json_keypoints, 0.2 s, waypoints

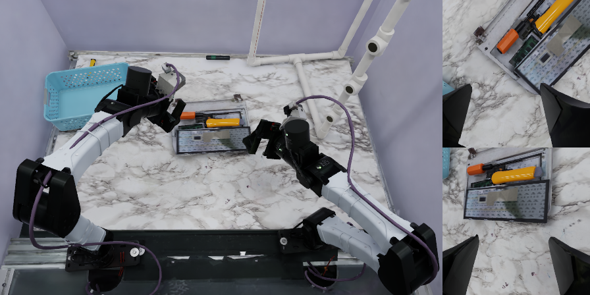R 265 -162 160, 82 33 -47, 10 -89 -45, 88. L 375 105 178, 58 -51 -63, -71 -70 -9, 87. Camera -190 24 964, 48 -8 -87, -9 -100 4
{"right": {"points": [167.2, -201.5, 217.3, 259.8, -114.0, 184.6, 270.4, -209.7, 136.2]}, "left": {"points": [305.5, 166.4, 253.8, 337.3, 68.0, 172.7, 413.5, 142.6, 182.9]}}

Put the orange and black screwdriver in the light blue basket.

{"left": {"points": [343.9, 153.1, 252.4, 353.6, 59.5, 163.8, 436.7, 105.4, 176.3]}}
